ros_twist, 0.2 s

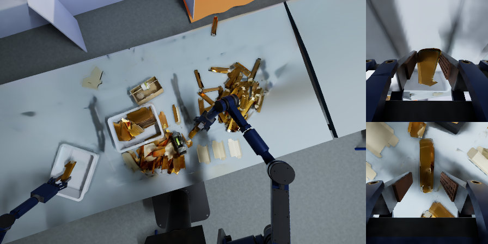R 538 -257 55, -21 26 -94, 78 63 0, 52. L 394 630 92, 30 -18 -94, 51 86 -1, 39. Camera 515 -140 1133, 7 -2 -100, -20 -98 0

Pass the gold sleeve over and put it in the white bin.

right_twist: {linear: {x: 0.000, y: 0.002, z: -0.034}, angular: {x: 0.00, y: 0.00, z: 0.00}}
right_gripper: {position: 0.054}
left_twist: {linear: {x: -0.002, y: 0.004, z: -0.055}, angular: {x: 0.07, y: 0.07, z: 0.01}}
left_gripper: {position: 0.000}
